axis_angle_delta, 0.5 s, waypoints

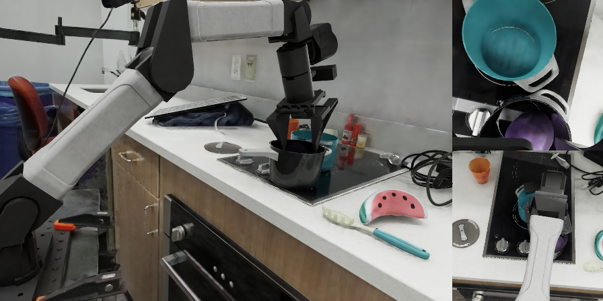R 497 80 81, 39 7 -92, 51 -85 15, 68. Camera 135 -426 234, 35 89 -28, 93 -35 7

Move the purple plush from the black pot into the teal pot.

position: 0.3 -0.5 -2.5; rotation: -0.56 0.72 -0.42 3.5; gripper: 6.8
